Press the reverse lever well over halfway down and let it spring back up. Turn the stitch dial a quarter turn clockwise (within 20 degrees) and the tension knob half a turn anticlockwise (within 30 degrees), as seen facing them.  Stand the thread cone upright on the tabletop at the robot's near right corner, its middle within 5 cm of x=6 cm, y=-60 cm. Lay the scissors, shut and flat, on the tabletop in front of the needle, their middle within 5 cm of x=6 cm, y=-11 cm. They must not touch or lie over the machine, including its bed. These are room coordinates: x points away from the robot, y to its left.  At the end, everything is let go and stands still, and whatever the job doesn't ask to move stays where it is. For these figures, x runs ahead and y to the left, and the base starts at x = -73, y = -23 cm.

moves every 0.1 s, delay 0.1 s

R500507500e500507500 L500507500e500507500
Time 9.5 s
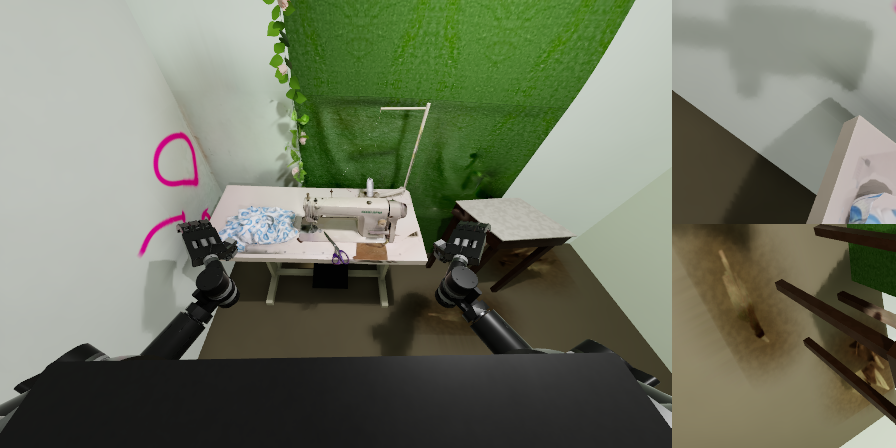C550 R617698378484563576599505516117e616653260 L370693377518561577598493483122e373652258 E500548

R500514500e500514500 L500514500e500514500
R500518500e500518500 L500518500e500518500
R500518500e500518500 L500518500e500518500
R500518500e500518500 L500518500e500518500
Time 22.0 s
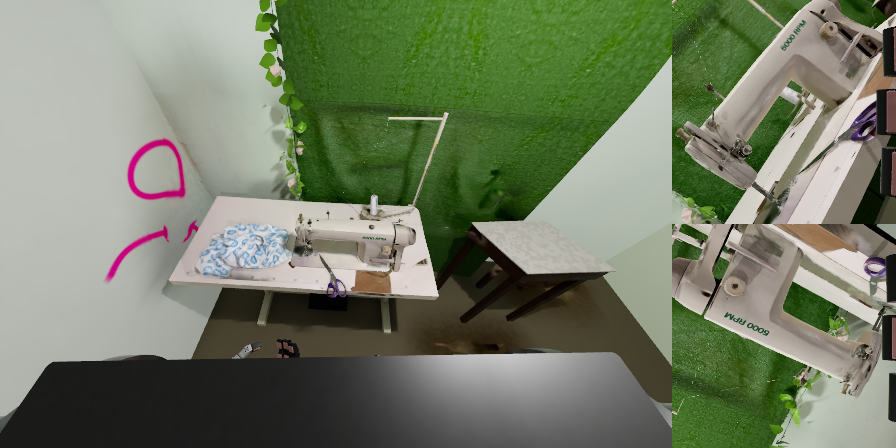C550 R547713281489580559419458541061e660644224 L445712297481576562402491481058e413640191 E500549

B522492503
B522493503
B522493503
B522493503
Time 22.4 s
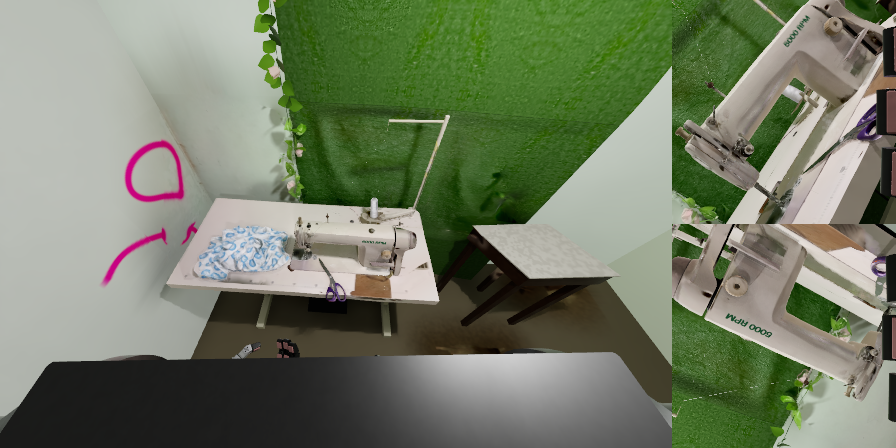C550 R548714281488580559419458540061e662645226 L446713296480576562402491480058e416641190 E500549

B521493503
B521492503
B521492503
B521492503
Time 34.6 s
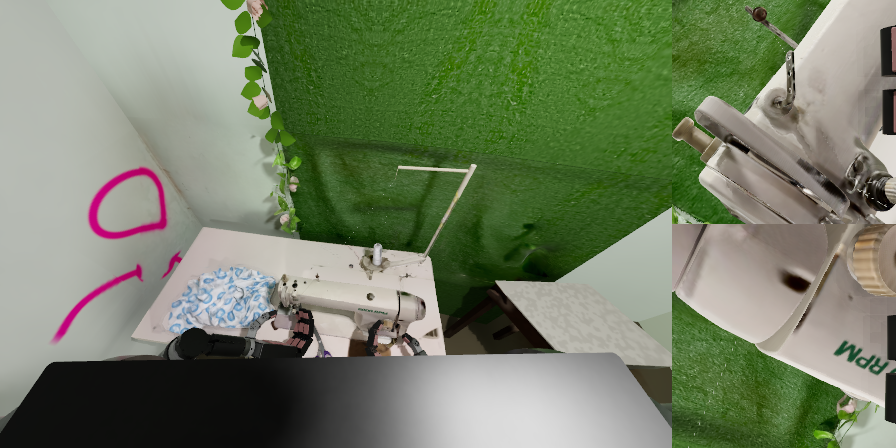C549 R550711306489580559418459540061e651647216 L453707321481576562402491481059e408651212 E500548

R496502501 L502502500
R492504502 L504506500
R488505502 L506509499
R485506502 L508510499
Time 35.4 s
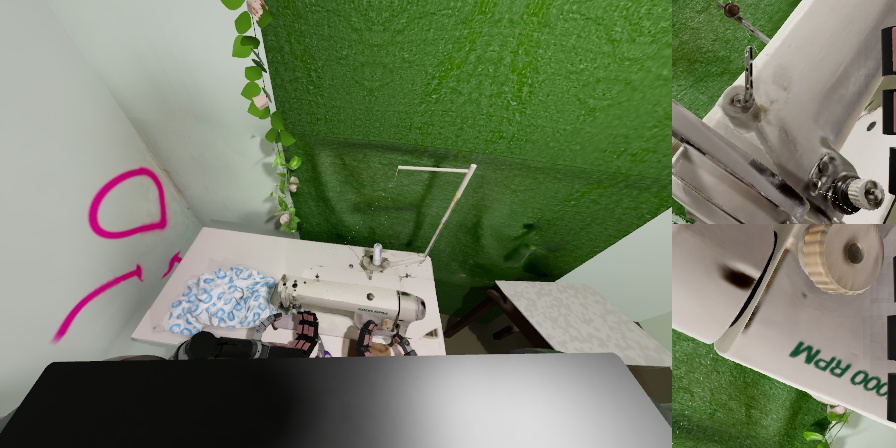C549 R543714307489580559418459540061e644651218 L456712321481576562402491481059e409651212 E500548

Le495501501
hold
hold
hold
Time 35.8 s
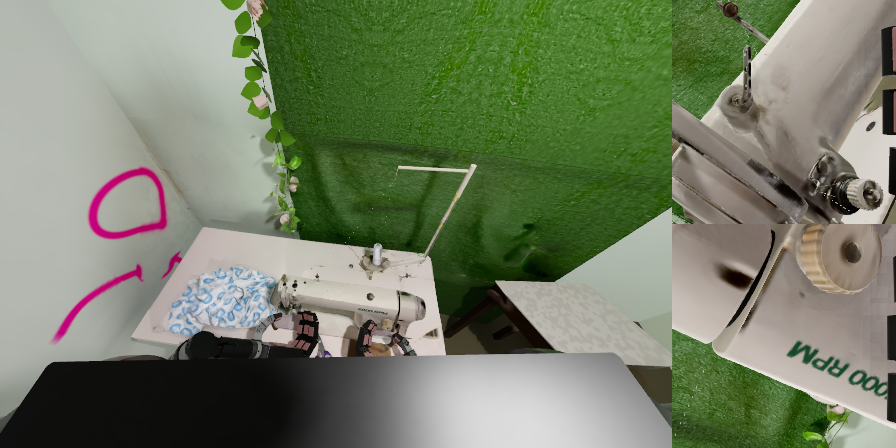C549 R543714307489580559418459540061e644651218 L456712321481576563402491481059e408651212 E500548

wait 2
R502503500 L498501500
R503506500499501500500 L495503500
R504508500 L492505500
R504508499 L491506501
R504508499 L492505501
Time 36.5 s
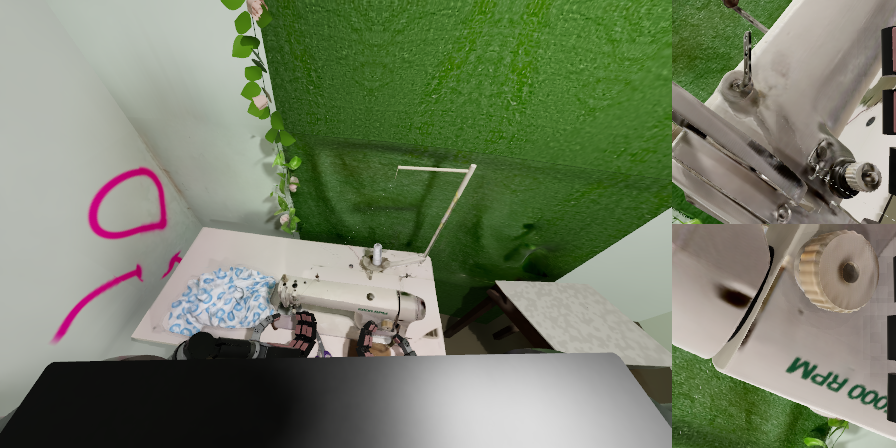C549 R544717307490580559419459541061e644651219 L454714321481576563402491481059e407652212 E500548

R504507500 L493504501
R507502499 L493499501
R510497498 L494494501
R512495498 L494492502
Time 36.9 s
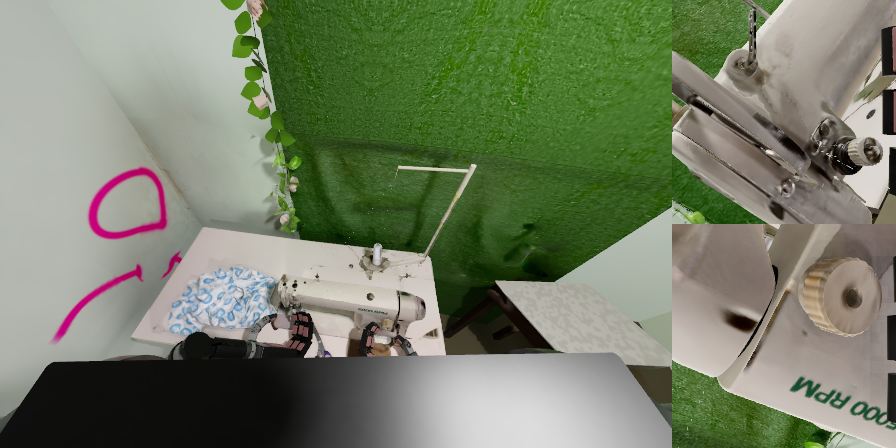C549 R546718306490580559419459541061e646650219 L451714321481576562402491481059e405652212 E500548

R513494498 L494491502
R512495499 L494492501
R510496499 L495493501
R507497499 L497495501
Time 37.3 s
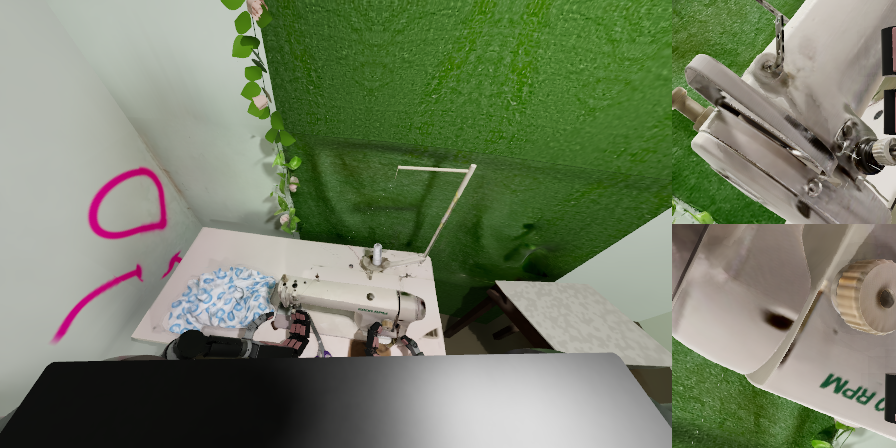C549 R551716306490580559419459541061e650648218 L449711322481576562402491481059e404652212 E500548

R505498499 L498497501
R503499500 L499498500
R501499500 L501498500
R500498500 L502497500
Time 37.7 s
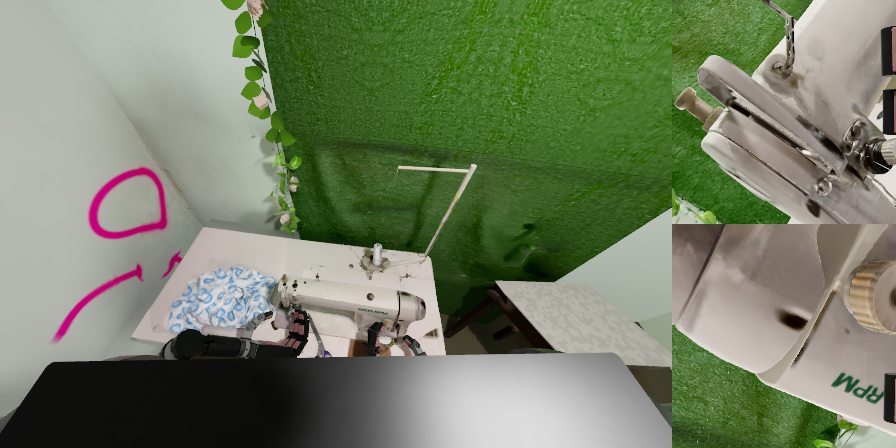C549 R552715306490580559419459541062e651648218 L448710322481576562402491481059e404652212 E500548

R499496500 L503497500
R499496500 L504497500
R499496500 L504497500
R500496500 L504497500
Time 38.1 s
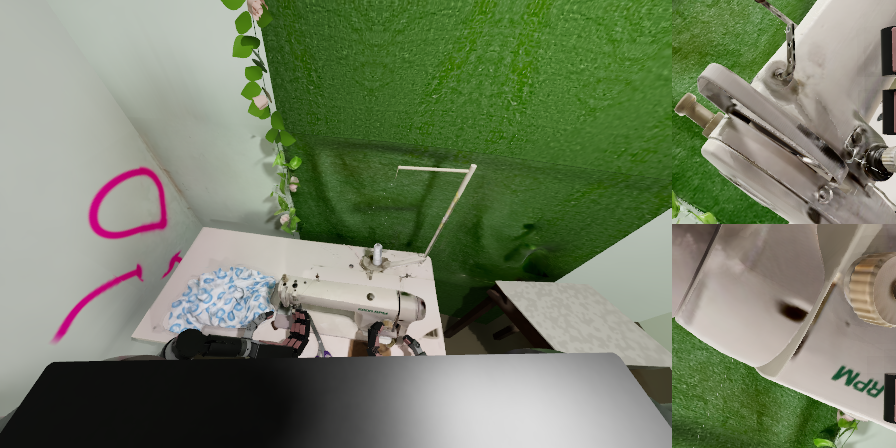C549 R552714305490580558419459541061e651647217 L449709322481576562402491481059e404652212 E500548

R500496500 L504497500
R499497501 L504496499
R499496501 L504496499
R499496500 L504497500
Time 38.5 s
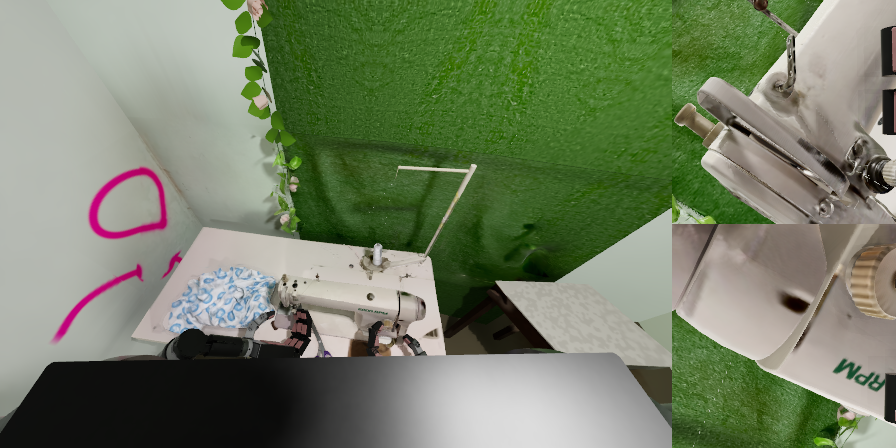C549 R551713306490581558419460542061e651647217 L451708321481576562402491481059e405652212 E500548

R499496500 L503497500
R499497500 L503497500
R499497500 L503498500
L501498500
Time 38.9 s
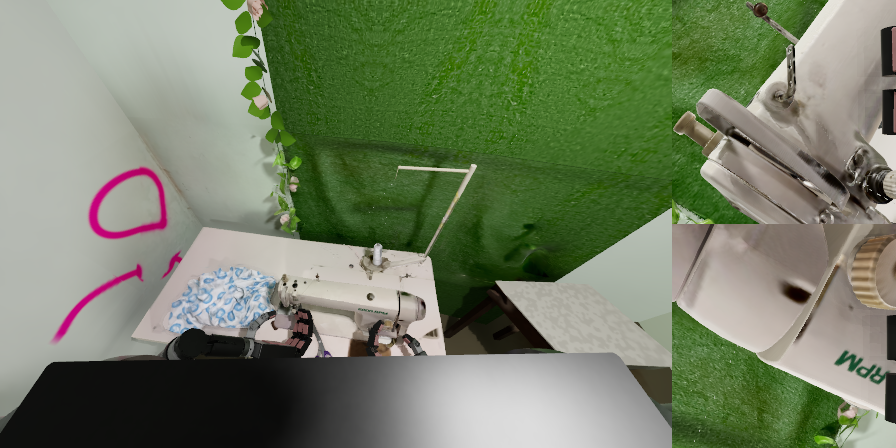C549 R551712306490581558419460542061e651647216 L452708321481576562402491481059e406652212 E500548

L500499500
R496501501 L503503500
R491503502 L505506500
R487505502 L506508499
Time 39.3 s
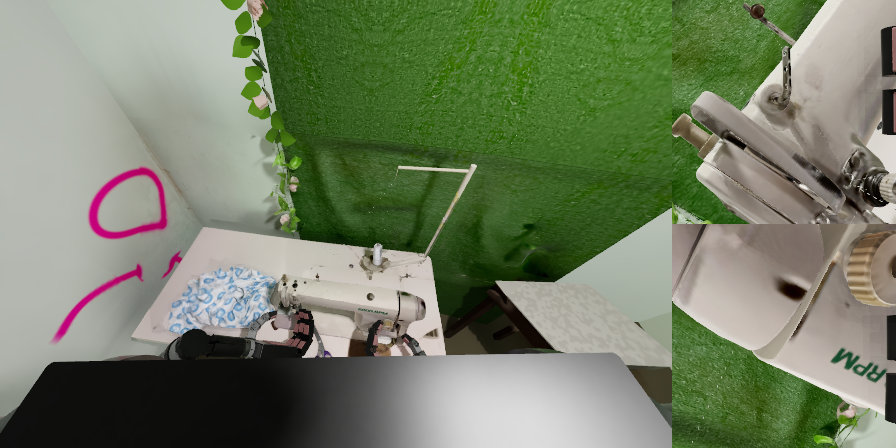C549 R549712306490580559419460542061e650648216 L453708321481576562402491481058e406652212 E500548

R485506502 L507509499
R487505502 L507508499
R490503502 L505506499
R495501501 L503503500
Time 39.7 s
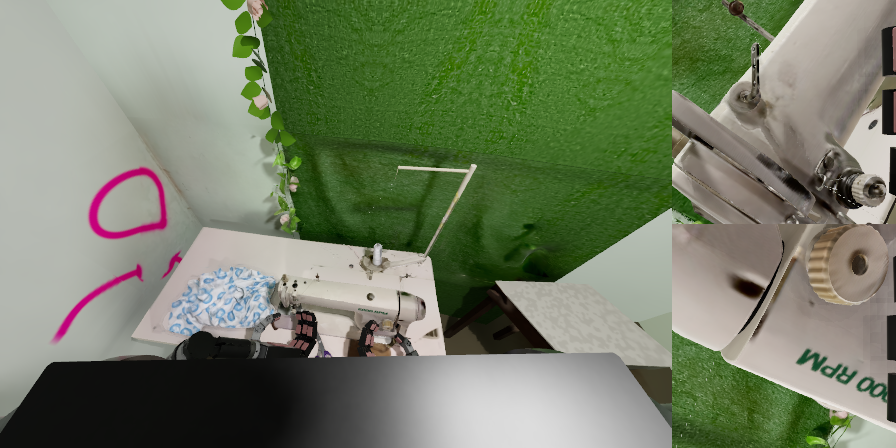C549 R544714307490580559419460542061e645650218 L455712321481576562402491481058e407652212 E500548

hold
hold
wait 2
R499500498 L500500497
R498500495 L500500494
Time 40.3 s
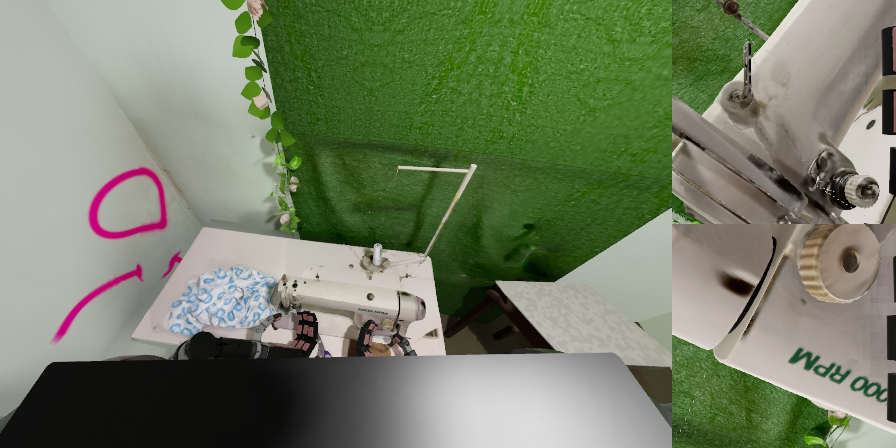C549 R543715307490580559419459542061e644651218 L456713320481576562402491481058e408651211 E500548

R497500491 L499501489
R497501489 L499501486
R499501487 L500502483497499499500
R501500486499501501500 L501503481495499498500
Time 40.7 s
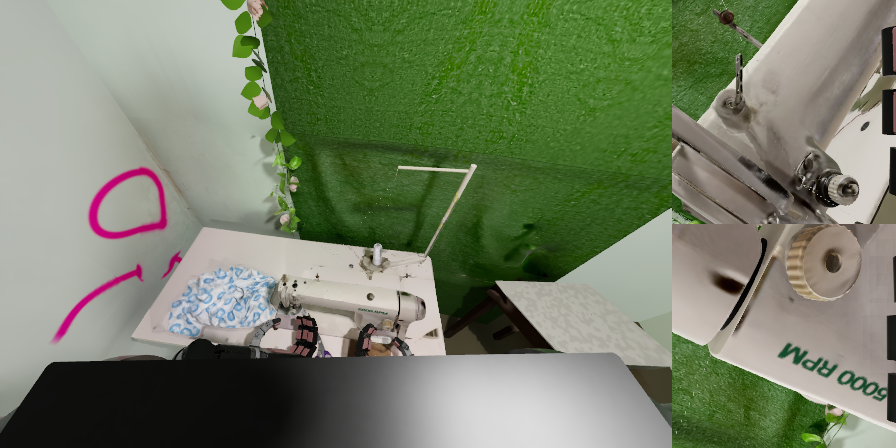C549 R542715302490580559419459541061e644650215 L456713315481577561402491480058e408650207 E500548

R509500488497503501515 L503503483493498497500
R516499490496505501515 L504504485490497496500
R519498491497506501517 L506504487488496495505
R520499491496506501512 L507505488487496494505
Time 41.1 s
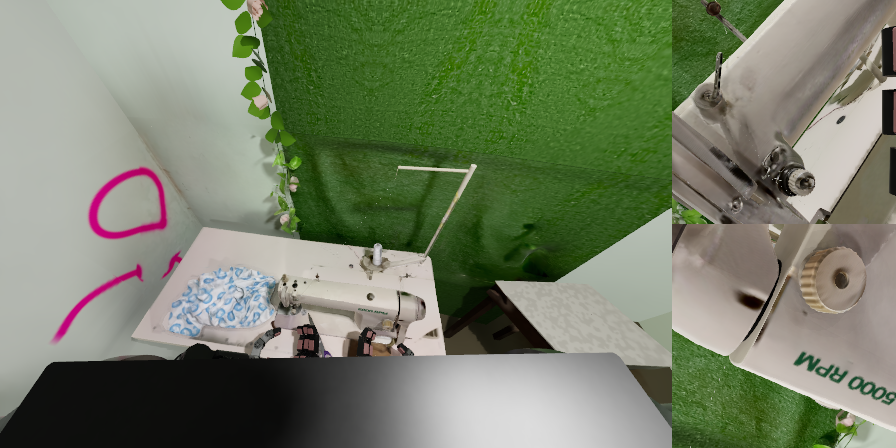C549 R547715299492582556422460547080e646648210 L457715308483585551403494478060e409649205 E500548

R518499493496505501513 L508505489486496493500
R516498496497504501509 L508505489485495493500
R512499501498503500506 L508505490485495493506e500502510
R509500506 L509505490485495493505e498503511
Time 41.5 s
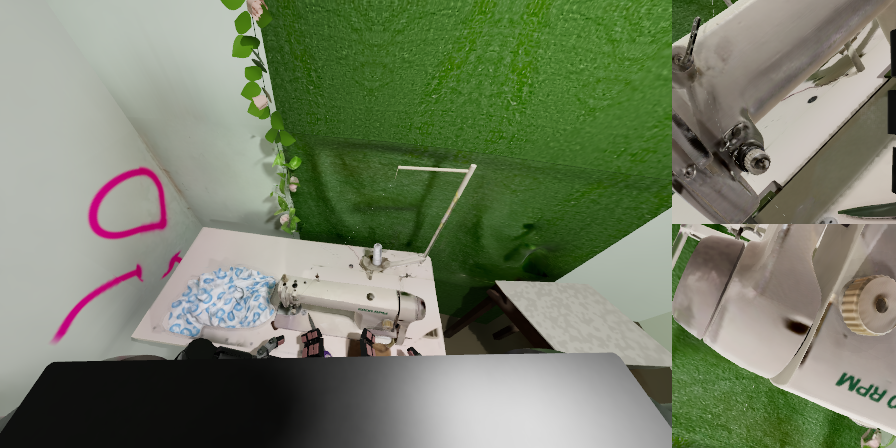C549 R554714297494585552426461555099e649645206 L460717303490595529404498472065e412649209 E500548

R505500509 L508505490485495494500
R503500512 L508505490485495493500
R502499511 L509505490485495493506
R502499510 L508505490485495493506
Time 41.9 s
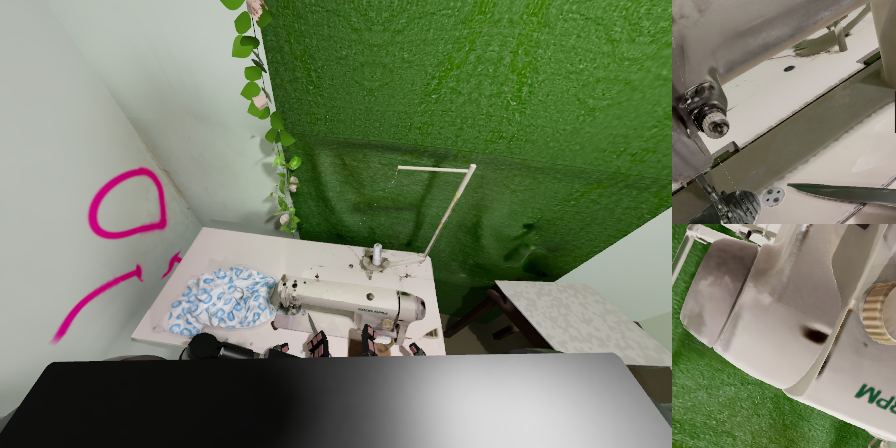C549 R556715300495585552426462555100e649646207 L464720298498600506407500464070e413650214 E500548

R501500507 L508505490485495493500e498502511
R501500505 L508505489485495493500e497503511
R500499503 L508505489486496493505
L508505490485495493505
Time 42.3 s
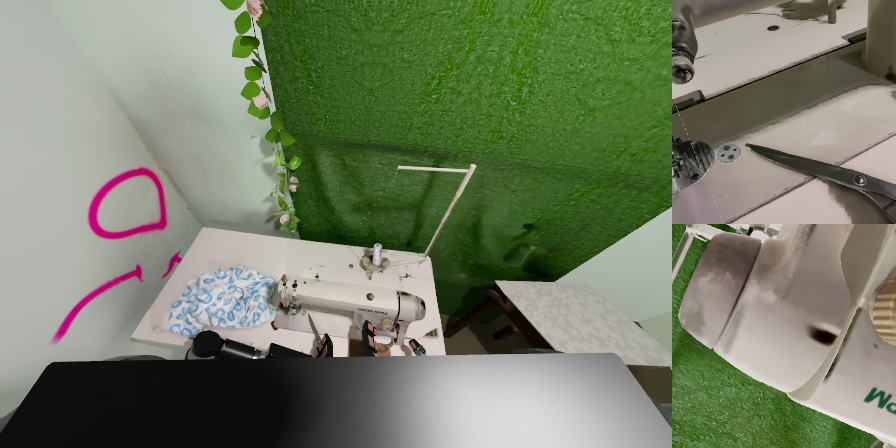C549 R556715303495585552426462555100e649646209 L468723293509598483410501457075e414651219 E500548

L508505490485495493500
L509505490485495493500
L509506489484495493506
L508505489485495493506e494502512
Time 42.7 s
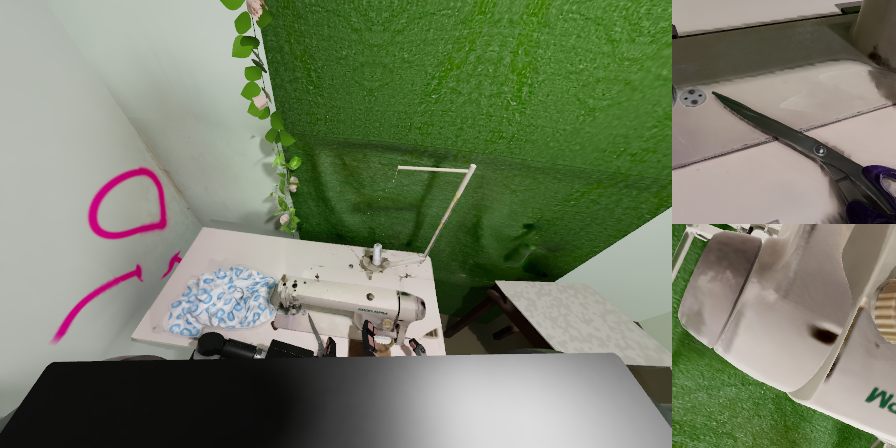C549 R556714303495585552426462555100e649646209 L471725288522590462413500450080e414651224 E500548

L508505490485495493500e493503511
L507506489485495493500
L506505492487496494505
L506504493489497495500
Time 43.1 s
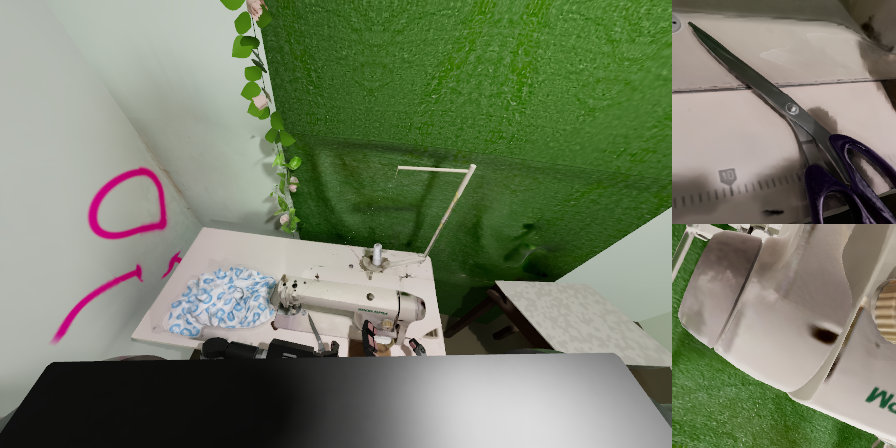C549 R556714303495585552426462555100e649646209 L475728283534576445417497444086e412652229 E500548

L504502495492497496500
L503502496494498497500
L501501498497499499500
hold
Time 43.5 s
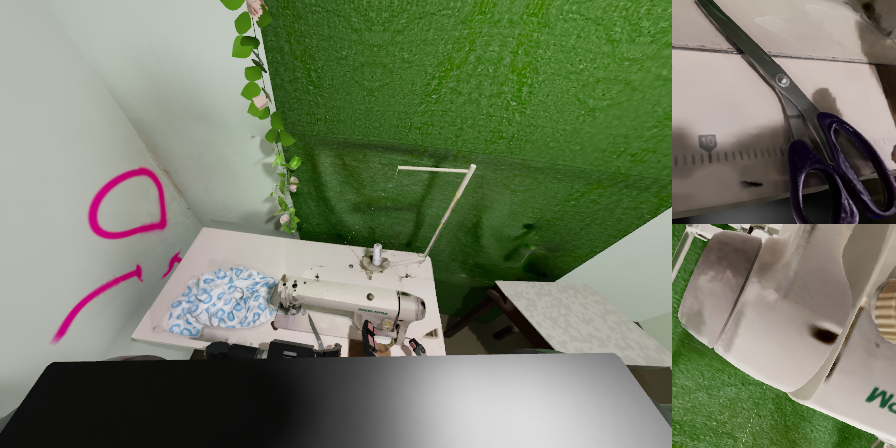C549 R556714303495585552426462555100e649646209 L476729281540568438419495442088e411652232 E500548

hold
hold
hold
R501503500
R501506500
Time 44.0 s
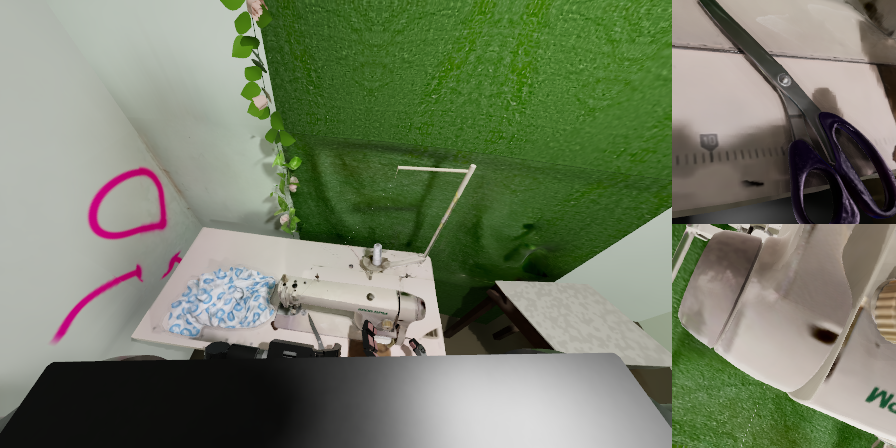C549 R556715303495585552426462555100e649646209 L476729281540568438419495442088e411652232 E500548

R500505500
R500504500
R500505500
R500505501
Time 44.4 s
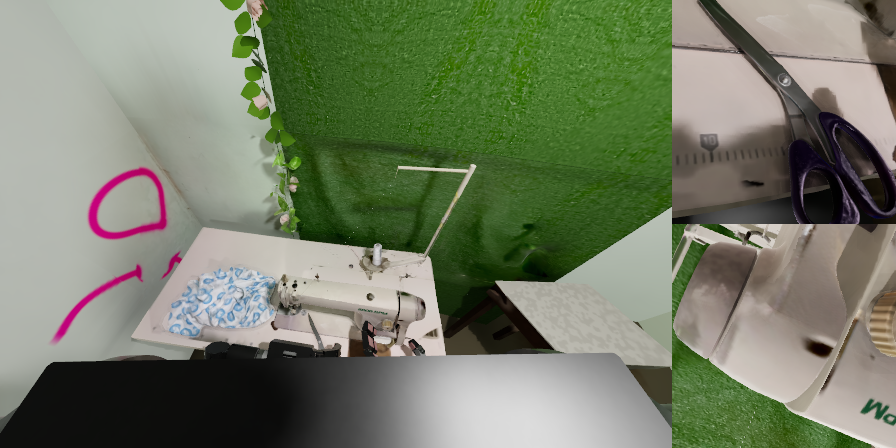C549 R556717303495585552426462555100e649647211 L476729281540568438419495442088e411652232 E500548

R500504501
R501504500
R501504500
R500503500
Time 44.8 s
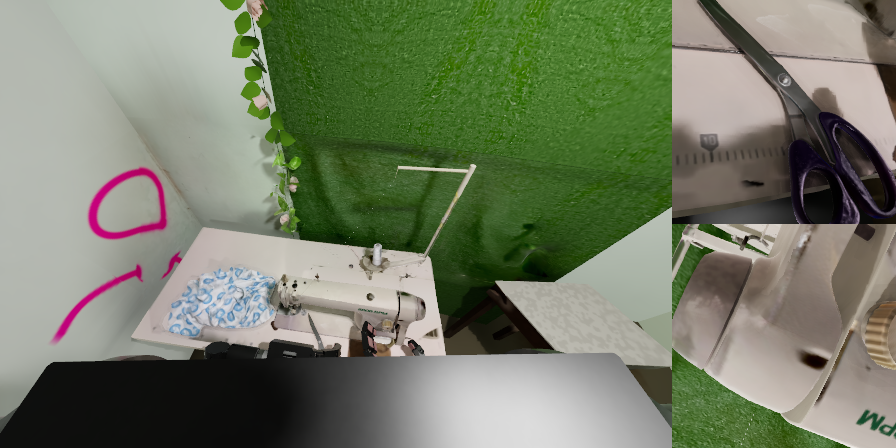C549 R556719303495585552426462555100e649647212 L476729281540568438419495442088e411652232 E500548

R500503500
R500503500
R501503500
R501503500
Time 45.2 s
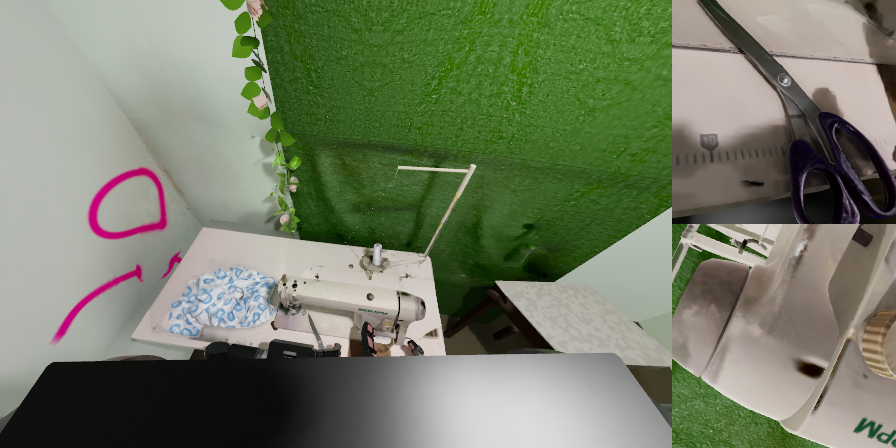C549 R556720303495585552426462555100e649648213 L476729281540568438419495442088e411652232 E500548

R500503500
R500502500
hold
R501502500
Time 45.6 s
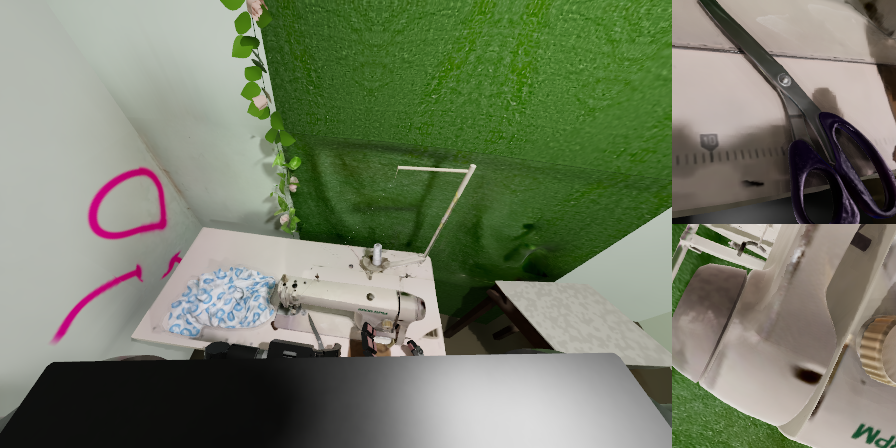C549 R556721304495585552426462555100e648648213 L476729281540568438419495442088e411652232 E500548

R501503500
R500503500
R500502500
R500502500
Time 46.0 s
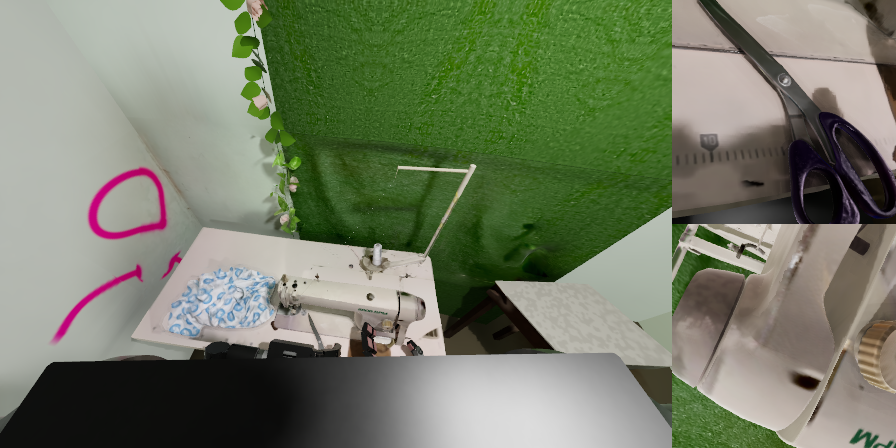C549 R556722304495585552426462555100e648648213 L476729281540568438419495442088e411652232 E500548

R501503500
R501502500
hold
hold
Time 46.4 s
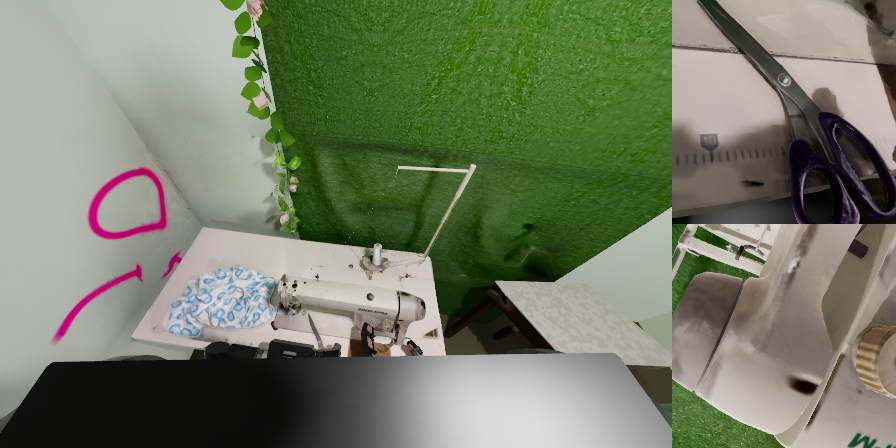C549 R556722304495585552426462555100e648648213 L476729281540568438419495442088e411652232 E500548

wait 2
R500498499
R500495499
R501491499
R501488499
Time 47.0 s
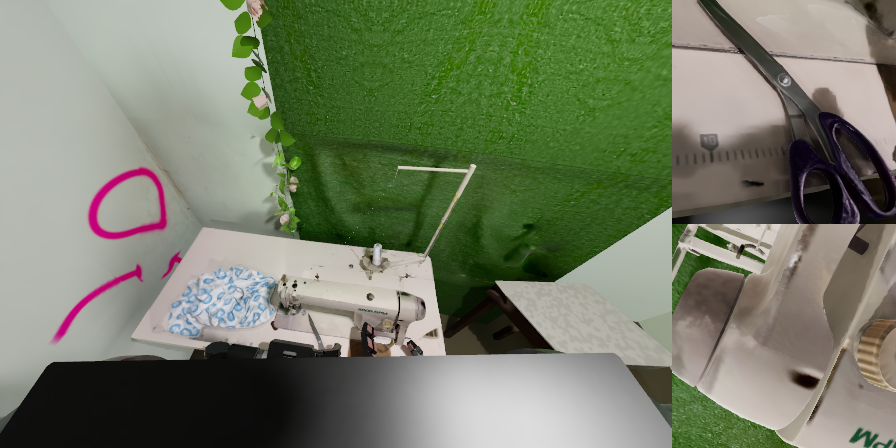C549 R556720303495585552426462556100e649648213 L476729281540568438419495442088e411652232 E500548

R500487498
R500487497
R499490494
R499492490
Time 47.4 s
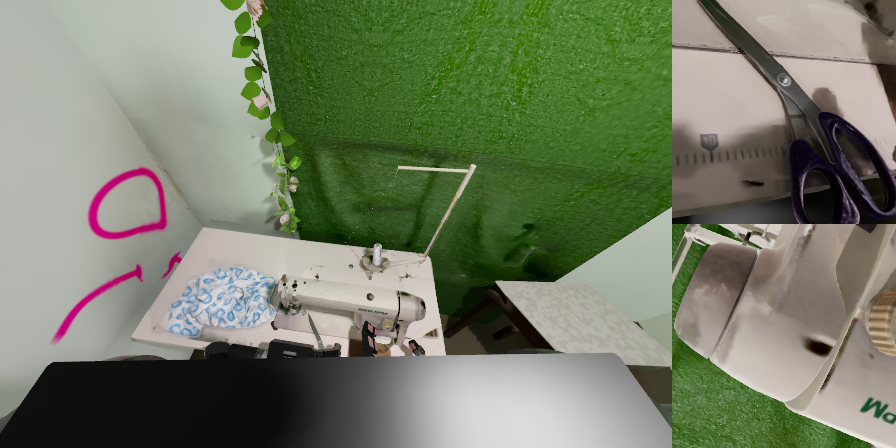C549 R556716302495585552426462555100e650646210 L476729281540568438419495442088e411652232 E500548

R500493485
R501495482
R507495481499500501495
R513493481499500501495
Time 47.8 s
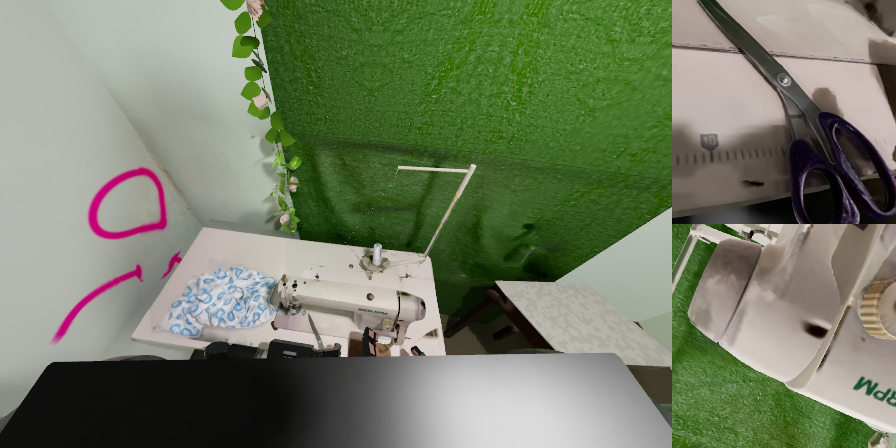C549 R556713296495585552426462555097e652643205 L476729281540568438419495442088e411652232 E500548

R521492482500500500494
R526490481500500499493
R529490481499501499494
R529490482500500500492e529476498
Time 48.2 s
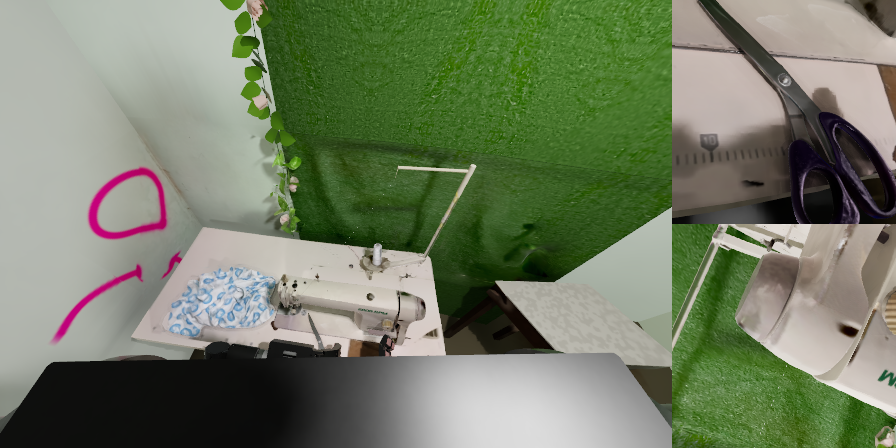C549 R567709287495585552426462556079e662635202 L476729281540568438419495442088e411652232 E500548

R525492484500500500496e523479496
R522494487499501500494
R515495490
R512497493
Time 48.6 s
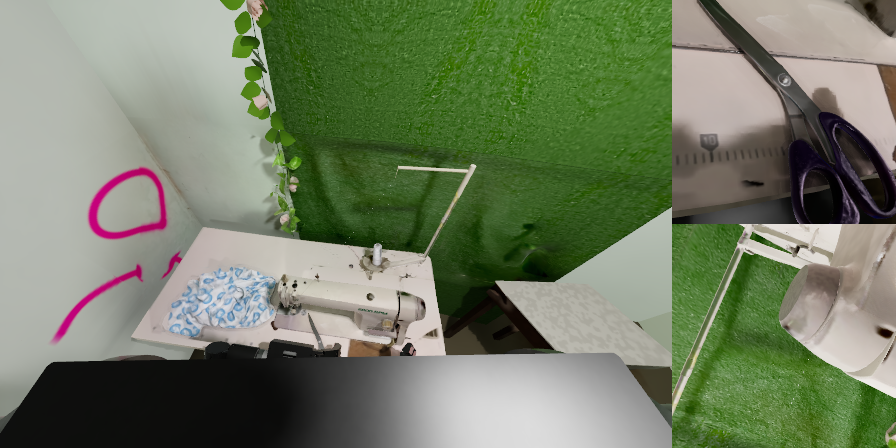C549 R575706282495585552426461556075e669628200 L476729281540568438419495442088e411652232 E500548

R506498496
R502500499
hold
hold
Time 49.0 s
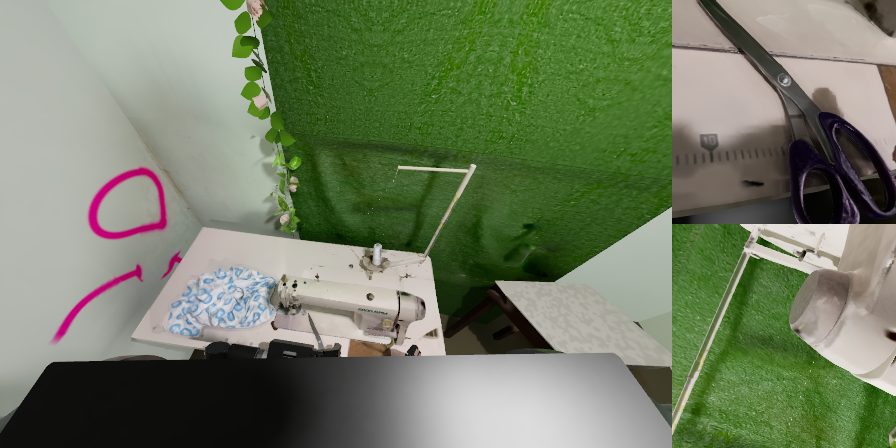C549 R577705281495585552427462556074e670626198 L476729281540568438419495442088e411652232 E500548

L502502502
L504504505
L506507508500499500511
L507509510501498500511
L507509509501498500509
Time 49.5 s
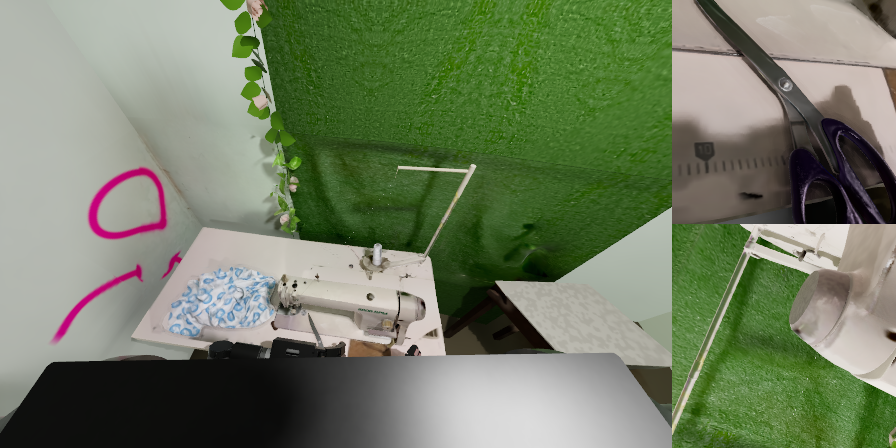C549 R577705281495585552427462556074e670626198 L478732284540568439419495441097e411652235 E500548

L506510509500498500505
L504510507500499500507
L503510506500500500505
L502509504
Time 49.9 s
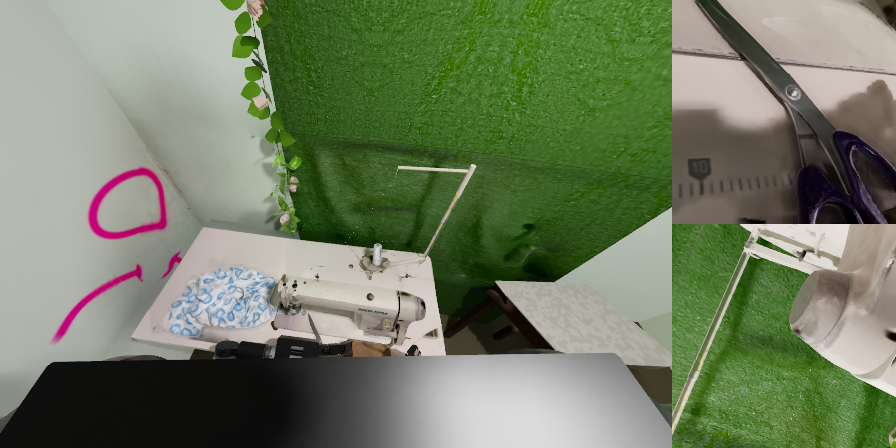C549 R577705281495585552427462556074e670626198 L481736287542569440421495439109e410653240 E500548

L500507503
L500506502
L500504502
hold
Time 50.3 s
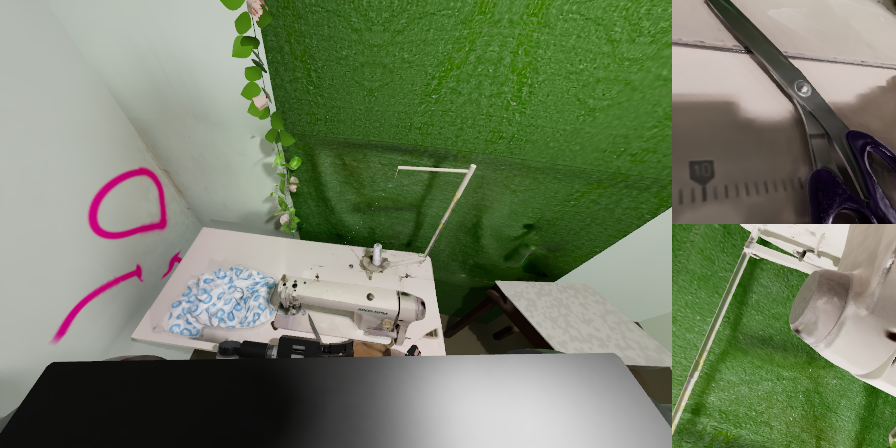C549 R577705281495585552427462556074e670626198 L481739288542569440421495439110e407653245 E500548

hold
hold
hold
L500501500
L500502500
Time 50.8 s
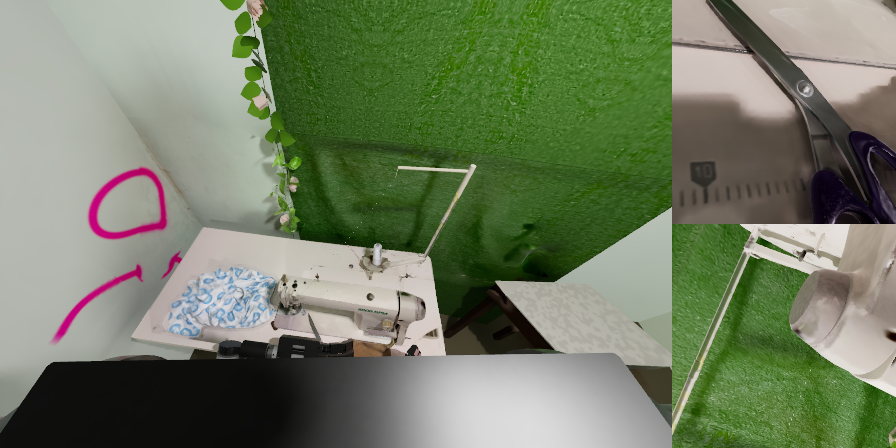C549 R577705281495585552427462556074e670626198 L481740288542569440421495439110e407653246 E500548

L500502500
hold
L500501500
L500502500
